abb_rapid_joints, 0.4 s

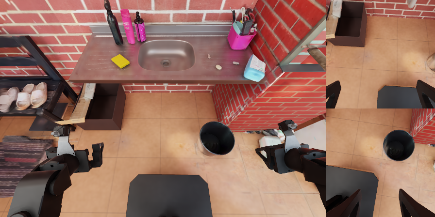R joints 31 25 -16 -128 -31 7 71, 330 -313 140, 46 8 -89, 17 -99 -1, 49. L joints -35 -10 15 132 17 0 -57, 335 294 152, 67 4 -74, 7 -100 1, 99. Torso joints 0. Base. Camera 222 27 598, 51 2 -86, 1 -100 -1
T_ROB_R: MoveAbsJ [31.3,24.6,-16.2,-127.6,-30.8,6.6,71.5], vmax, fine, tool0;
T_ROB_R: g_MoveTo 49.1;
T_ROB_L: MoveAbsJ [-34.8,-10.1,15.0,131.7,17.3,0.0,-56.7], vmax, fine, tool0;
T_ROB_L: g_MoveTo 99.2;
Set_torso [0.0];
Set_base [0.0,0.0,0.0];

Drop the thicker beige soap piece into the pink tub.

T_ROB_R: g_MoveTo 48.8;
Set_base [19.5,1.4,-0.1];
